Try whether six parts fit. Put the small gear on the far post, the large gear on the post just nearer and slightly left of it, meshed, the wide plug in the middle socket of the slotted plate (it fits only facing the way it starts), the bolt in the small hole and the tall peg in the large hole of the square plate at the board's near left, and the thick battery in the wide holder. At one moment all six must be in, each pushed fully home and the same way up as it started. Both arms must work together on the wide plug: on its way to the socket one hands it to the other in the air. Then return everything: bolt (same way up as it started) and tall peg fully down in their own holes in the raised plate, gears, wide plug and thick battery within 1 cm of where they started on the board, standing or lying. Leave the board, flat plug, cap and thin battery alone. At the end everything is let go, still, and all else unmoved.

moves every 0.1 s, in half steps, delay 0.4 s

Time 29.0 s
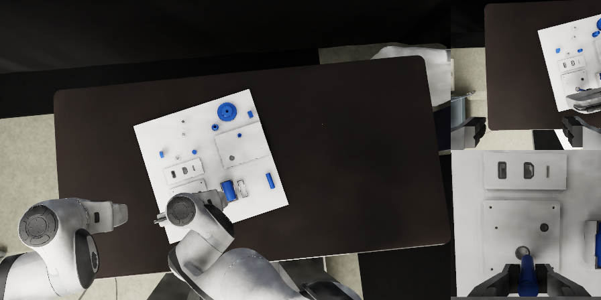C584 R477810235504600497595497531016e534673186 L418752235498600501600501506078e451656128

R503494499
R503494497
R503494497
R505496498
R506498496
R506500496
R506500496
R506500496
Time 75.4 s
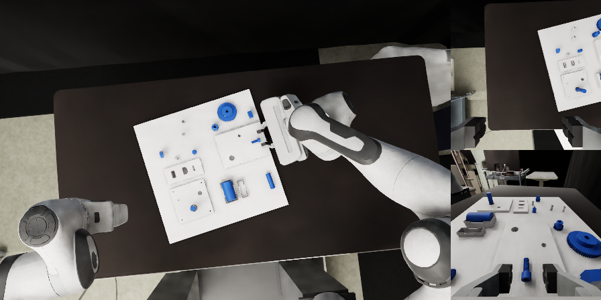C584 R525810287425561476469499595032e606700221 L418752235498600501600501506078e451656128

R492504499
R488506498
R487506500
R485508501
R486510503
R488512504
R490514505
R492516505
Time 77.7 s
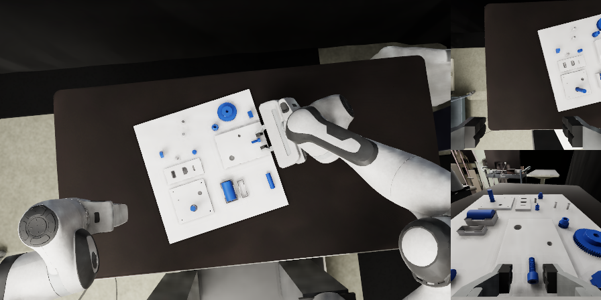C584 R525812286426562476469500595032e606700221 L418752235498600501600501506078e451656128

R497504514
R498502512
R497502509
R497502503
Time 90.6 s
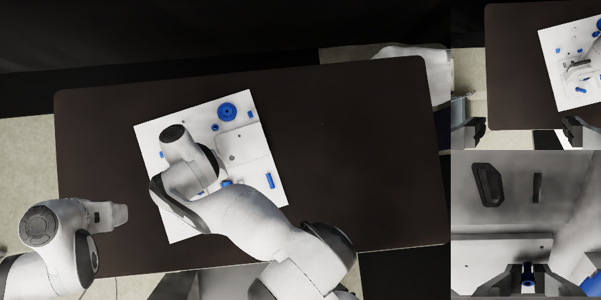C584 R480816247518584449595498531011e534693209 L418752235498600501600501506078e451656128

R501502498504502506490
R501502498504502506490
R501500498502502505490
R501498498502502505490
R501498498502502505527
R501498498502502505527
R501498498502502505523
R504496495
R505494493
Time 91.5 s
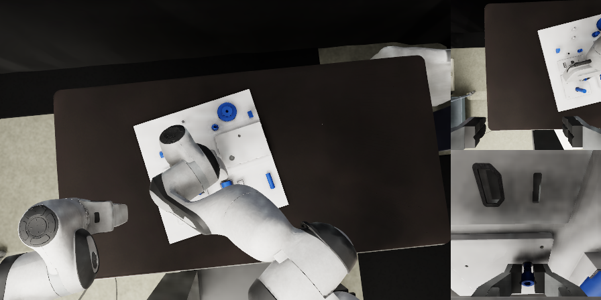C584 R479816247518585450595498531013e534693209 L418752235498600501600501506078e451656128

R505492493
R502490494
R502490494
R501480496
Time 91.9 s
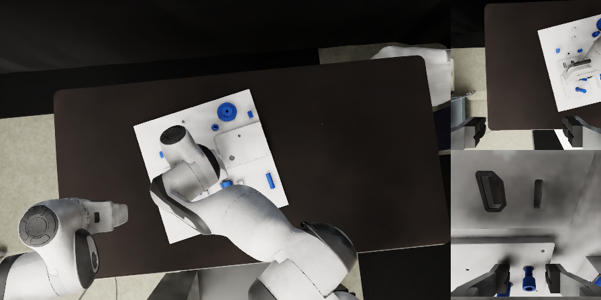C584 R479817248517586451595499531037e534693209 L418752235498600501600501506078e451656128

R499470497
R499460497
R499450497
R501438496
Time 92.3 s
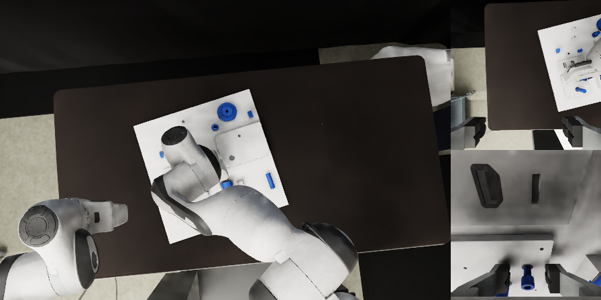C584 R480817247516586451595499530037e535692209 L418752235498600501600501506078e451656128

R501428496
R510434525506500500500
R517442553514500503500
R531464601528500506500
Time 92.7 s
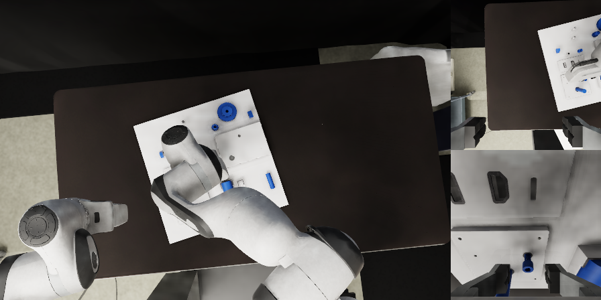C584 R479812248515586452595500530037e536689207 L418752235498600501600501506078e451656128

R543484644540498508500
R551500673550498510500
R552508683552496511500
R545510679552496511500
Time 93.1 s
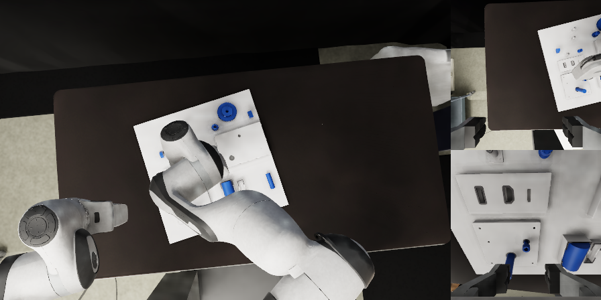C584 R479803250513588454596501530037e539684205 L418752235498600501600501506078e451656128

R539512672552496509500
R522532636539496504500
R509552602525496501500
R495562564514496497500
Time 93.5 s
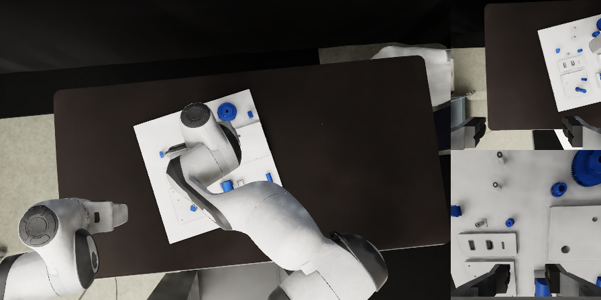C584 R487800276503597478596503528037e543683206 L418752235498600501600501506078e451656128

R487564542508494495500
R484554530505494493500
R486542527504494495500
R487528525504496495500
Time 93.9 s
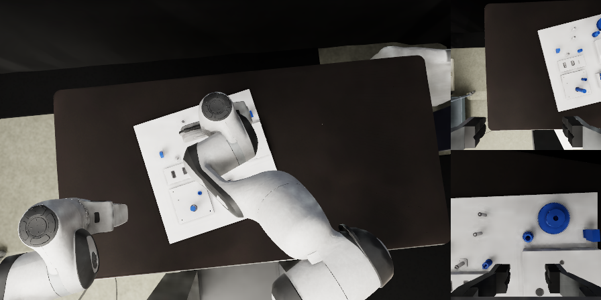C584 R493801293497600497596503528037e545685209 L418752235498600501600501506078e451656128

R487520525504496495500
R487516523502496494500
R487516523502496494500
R488518521502496494500
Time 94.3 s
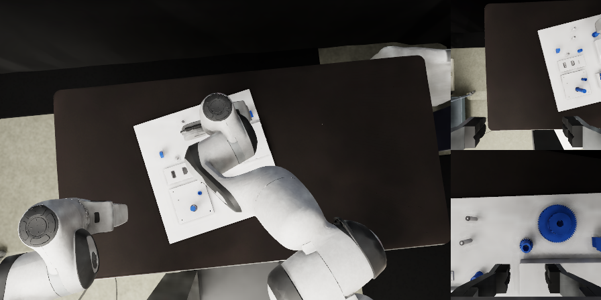C584 R493807295497600498596503528037e544689212 L418752235498600501600501506078e451656128

R489518519502496494500
R489516519502496494500
R490510515
R490500511
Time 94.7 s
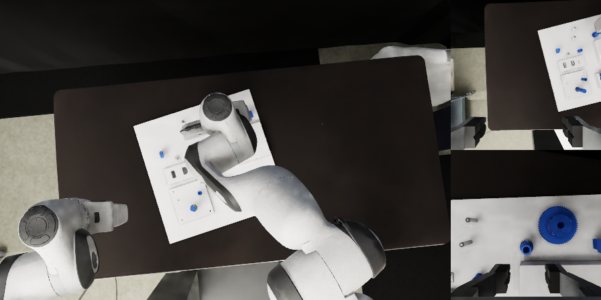C584 R493807296497600499596503529037e544689213 L418752235498600501600501506078e451656128

R493494506
R497490501
R503490499
R505494498
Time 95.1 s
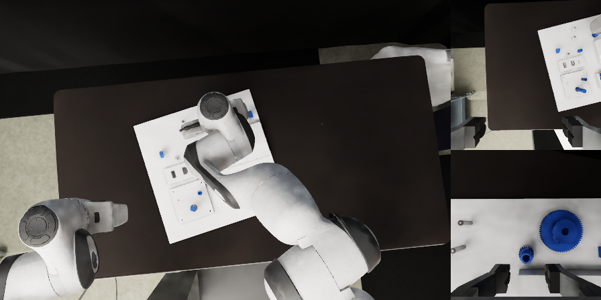C584 R492810297499600499595501531037e543692214 L418752235498600501600501506078e451656128

R506496496
R506496496
R504496495
R502496494
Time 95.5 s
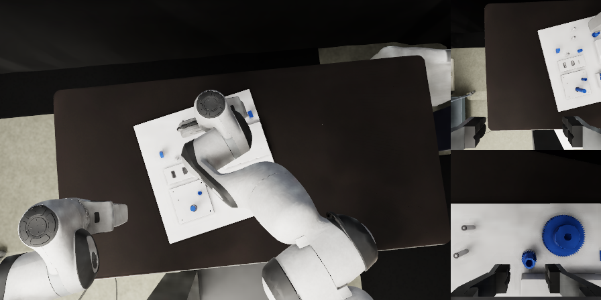C584 R491810298500600500595501531037e542693214 L418752235498600501600501506078e451656128

R502496494
R502496494
R502496494
R502496494
R502496494
R502498494
R501498496
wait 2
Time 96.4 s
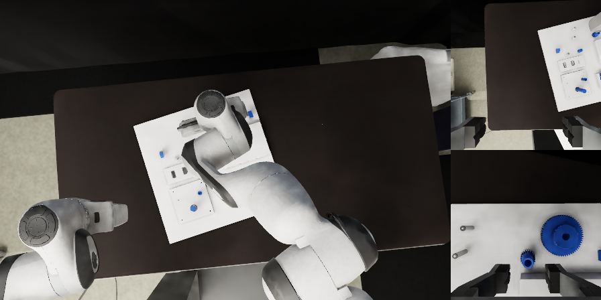C584 R491810298500600500595500530037e542693214 L418752235498600501600501506078e451656128

hold
hold
R499514502
R499528502
